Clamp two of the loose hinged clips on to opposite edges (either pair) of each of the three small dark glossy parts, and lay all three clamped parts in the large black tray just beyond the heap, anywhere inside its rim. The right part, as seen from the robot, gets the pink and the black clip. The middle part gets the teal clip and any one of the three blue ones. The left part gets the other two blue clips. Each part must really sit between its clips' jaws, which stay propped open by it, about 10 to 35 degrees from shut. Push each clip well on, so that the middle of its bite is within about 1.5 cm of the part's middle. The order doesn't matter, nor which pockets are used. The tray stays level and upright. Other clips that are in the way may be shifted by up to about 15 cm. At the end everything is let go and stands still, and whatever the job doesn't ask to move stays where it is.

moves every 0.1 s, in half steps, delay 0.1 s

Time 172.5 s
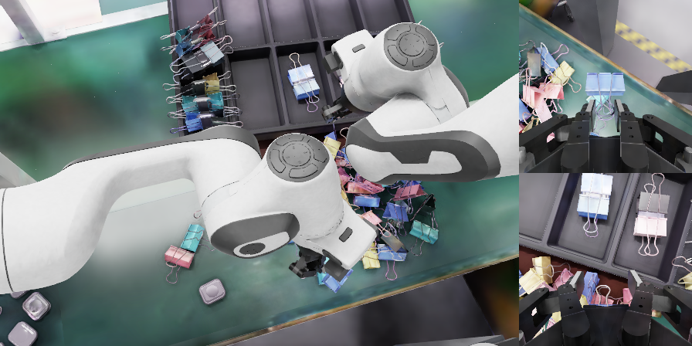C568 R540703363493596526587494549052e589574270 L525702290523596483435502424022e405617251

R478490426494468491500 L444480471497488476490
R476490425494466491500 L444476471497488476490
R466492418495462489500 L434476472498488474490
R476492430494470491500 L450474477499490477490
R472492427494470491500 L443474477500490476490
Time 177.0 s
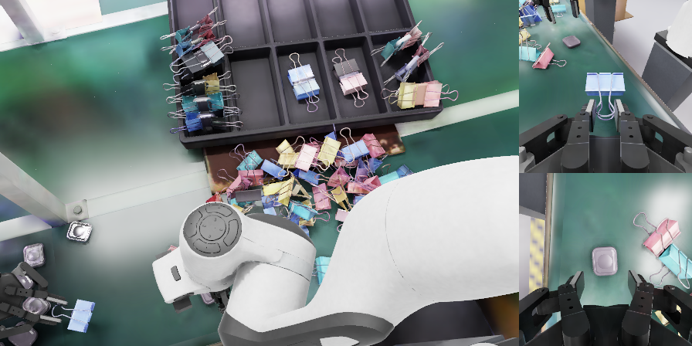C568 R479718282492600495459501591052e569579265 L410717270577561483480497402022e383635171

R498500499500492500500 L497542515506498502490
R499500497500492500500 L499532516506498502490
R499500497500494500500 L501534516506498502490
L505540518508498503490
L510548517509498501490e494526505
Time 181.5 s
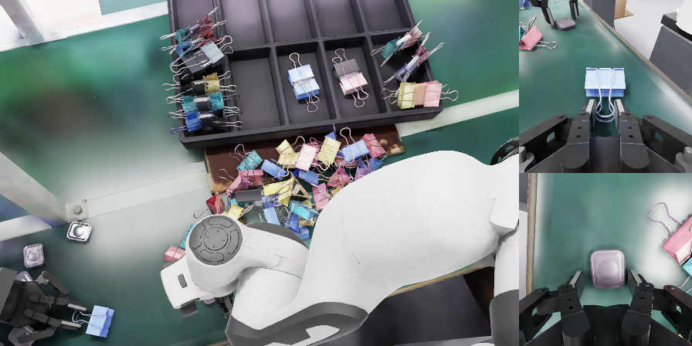C568 R480732281494600494457503590052e561587270 L414731269579559482480497402022e381639175

R493502503 L501558520508498510490
R493502503 L501558520506498509490
R494502501 L501558520506498509490
R497502501 L501558520506498509490
L501558520506498509490
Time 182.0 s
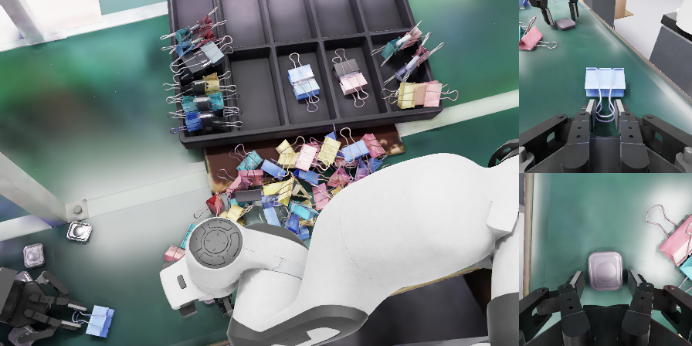C568 R479732282492600496458501591052e560587270 L414731269579559482480497402022e381639175

L501558520506498509490
L501558520506498509490
L501558520506498509490
L501558520506498509490
L501558520506498509490
R501500498500500500460 L501558520506498509490
R501500498500500500460 L501558520506498509490
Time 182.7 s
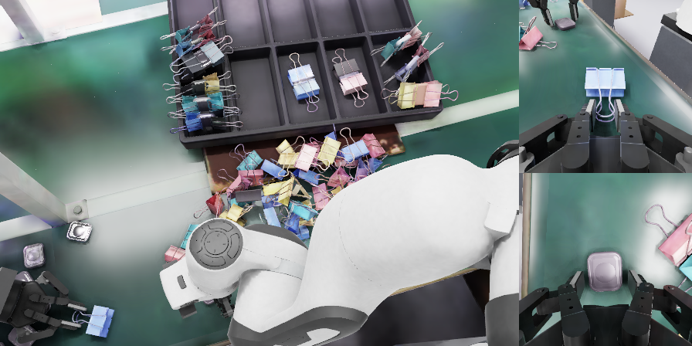C568 R479733282492600496458500591048e560587270 L414731269579559482480497402022e381639175

R501500498500500500460 L501558520506498509490
R501500498500500500461 L501558520506498509490
R501500498500500500463 L501558520506498509490
R501500498500500500463 L501558520506498509490
R501500498500500500463 L501558520506498509490
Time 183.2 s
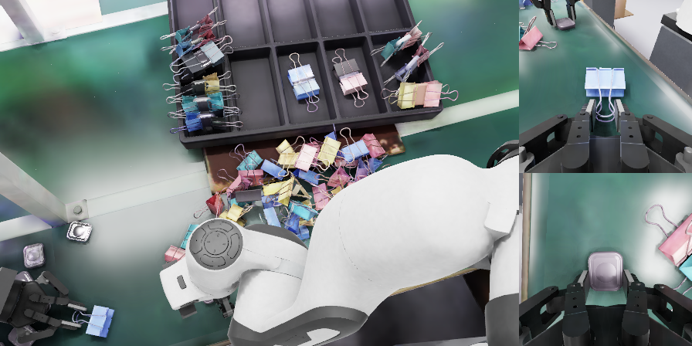C568 R479733282492600496458500591038e561586269 L414731269579559482480497402022e381639175

L501558520506498509490
L501558520506498509490
L501558520506498509490
L501558520506498509490
L501558520506498509490
L501558520506498509490
R500490500 L501558520506498509490
R500478500 L501558520506498509490
R494452498498506499490 L501558520506498509490
R491424496499512497490 L501558520506498509490
R476402488497522493490 L501558520506498509490
R464388482498528489490 L501558520506498509490
R443402473496532488490 L501558520506498509490
R427422464496536488490 L501558520506498509490
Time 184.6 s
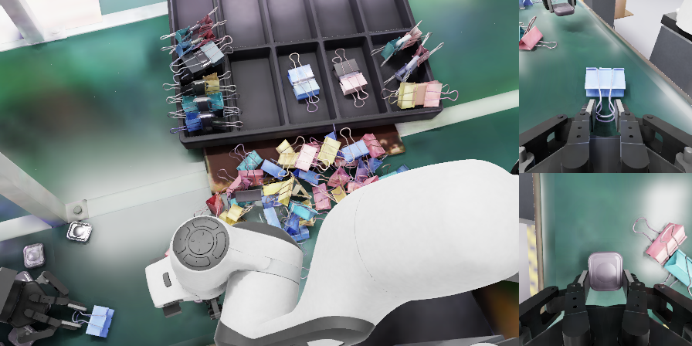C568 R474720280494600498469500595038e563583265 L414731269579559482480497402022e381639175

R431450462496532488490 L501558520506498509490
R426474459496530488490 L501558520506498509490
R420492461495530487490 L501558520506498509490
R412502466495532487490 L501558520506498509490
R403514467496532488490 L501558520506498509490
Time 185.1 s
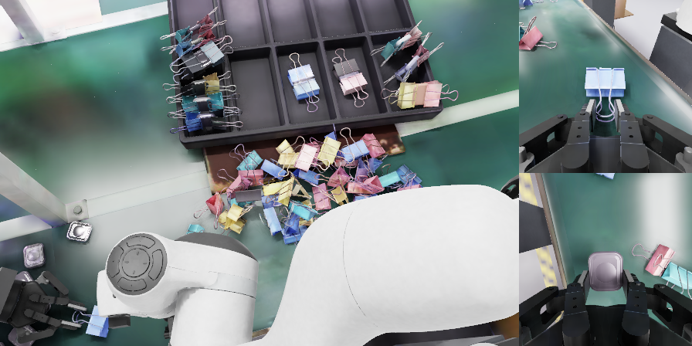C568 R461712272498600498489502599038e559585261 L414731269579559482480497402022e381639175

R401522468497534486490 L501558520506498509490
R410524472499530487490 L501558520506498509490
R418538477500530486490 L501558520506498509490
R431544484501526488490 L501558520506498509490
R439546489501524488490 L501558520506498509490
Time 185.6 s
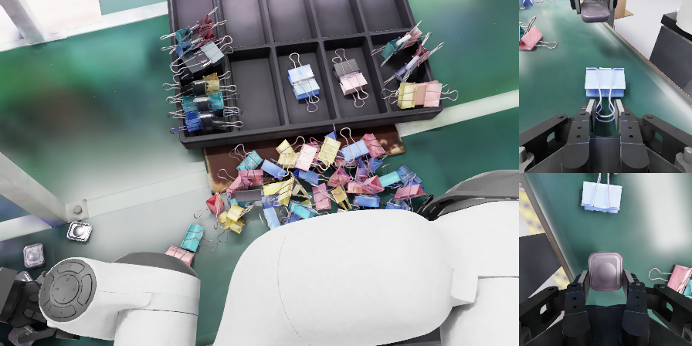C568 R447717265503600498509502600038e548594260 L414731269579559482480497402022e381639175

R456536496501516491490 L501558520506498509490
R468532500500512493490 L501558520506498509490
R476526503500510493490 L501558520506498509490
R483522503500508493490 L501558520506498509490
R486520503500506493490 L501558520506498509490
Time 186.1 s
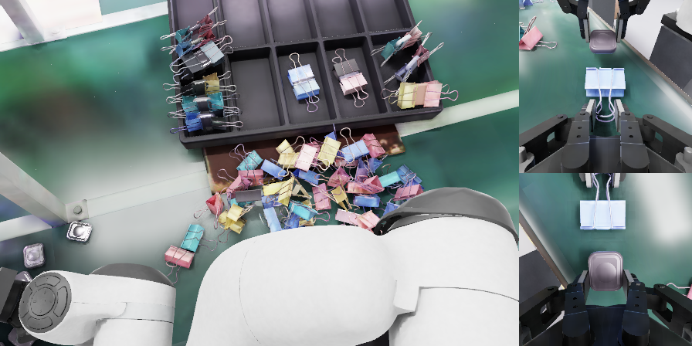C568 R442724264506600498518501598038e541602260 L414731269579559482480497402022e381639175

R487518501500504493490 L501558520506498509490
R487514501501504496490 L501558520506498509490
R489512502 L501558520506498509490
R491512503 L501558520506498509490
R491510503 L501558520506498509490
